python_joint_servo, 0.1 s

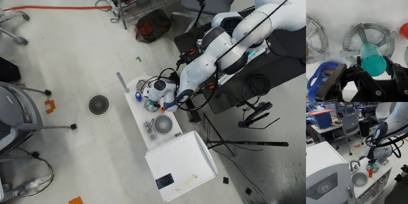R joints 18 83 -11 -79 44 168 -35, 637 47 65, 15 2 -99, -16 99 -1, 48. Camera 742 315 1256, -9 -22 -97, -93 38 0
arm.servo_j([0.307, 1.455, -0.191, -1.378, 0.765, 2.928, -0.614])
arm.gripper.move(0.048)

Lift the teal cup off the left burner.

arm.servo_j([0.302, 1.458, -0.191, -1.371, 0.762, 2.911, -0.612])
arm.gripper.move(0.008)
